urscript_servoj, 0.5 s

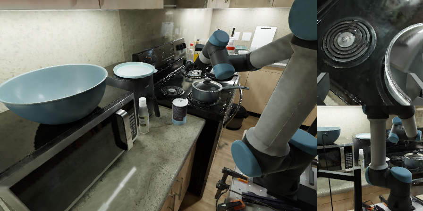R joints -226 -94 126 -163 -89 10, 474 -293 211, 46 -46 -76, -80 -59 -13, 85. Camera 197 555 533, 45 -72 -53, -85 -53 0
servoj([-3.9464, -1.6359, 2.2001, -2.8441, -1.5536, 0.1818])
rq_move(1)

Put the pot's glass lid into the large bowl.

servoj([-4.1729, -1.6016, 2.3329, -3.0891, -1.5231, -0.0495])
rq_move(0)
